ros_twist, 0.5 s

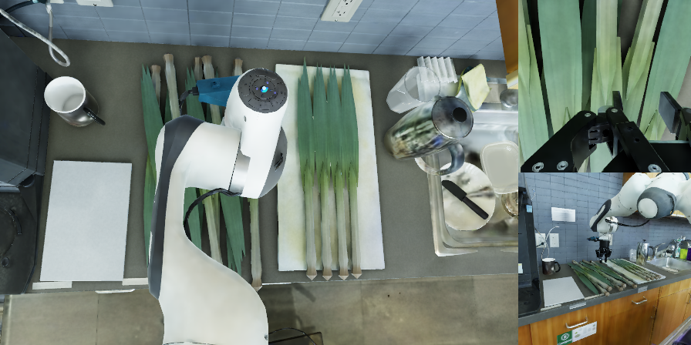R 673 47 210, 0 2 -100, 1 -100 -2, 41. Camera 489 141 998, 15 -16 -97, -16 -98 14

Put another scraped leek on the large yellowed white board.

twist: {linear: {x: 0.018, y: 0.036, z: -0.008}, angular: {x: -0.01, y: 0.00, z: 0.03}}
gripper: {position: 0.041}
